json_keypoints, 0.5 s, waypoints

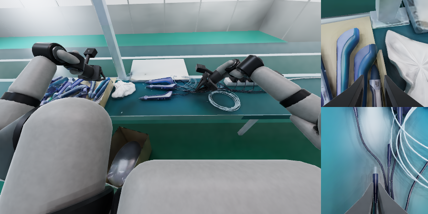R 540 -131 30, 8 62 -78, 99 -13 -1, 5. L 575 386 95, 65 -10 -75, -15 -99 0, 24. Base. Camera 65 59 402, 69 2 -72, 1 -100 -2
{"right": {"points": [531.4, -204.9, 124.4, 528.1, -129.3, 30.4, 552.8, -132.6, 30.2]}, "left": {"points": [496.7, 398.2, 185.4, 572.0, 364.3, 95.6, 578.6, 407.8, 95.4]}, "base": [0.0, 0.0, 0.000]}

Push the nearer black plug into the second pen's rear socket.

{"right": {"points": [531.4, -204.8, 124.4, 530.6, -129.7, 30.3, 550.4, -132.3, 30.2]}, "left": {"points": [505.6, 423.5, 148.7, 580.2, 391.7, 57.1, 584.9, 439.4, 56.9]}, "base": [-0.2, 0.1, 0.000]}
